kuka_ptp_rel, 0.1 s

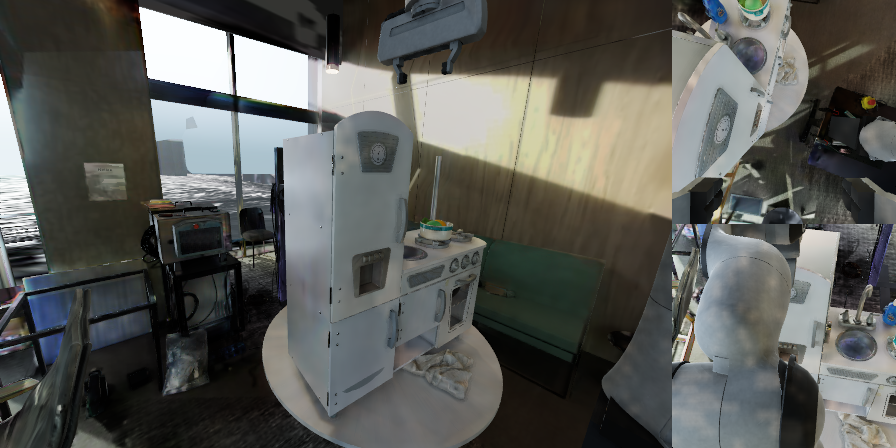R joints -2 -28 3 -126 1 98 125, 403 17 935, -1 0 -100, -98 -19 1, 78. Camera 63 485 755, 77 -59 -23, -60 -80 2

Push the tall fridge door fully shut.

PTP_REL {A1 -0.01, A2 -0.03, A3 -0.04, A4 0.03, A5 -0.02, A6 -0.08, A7 -0.04}
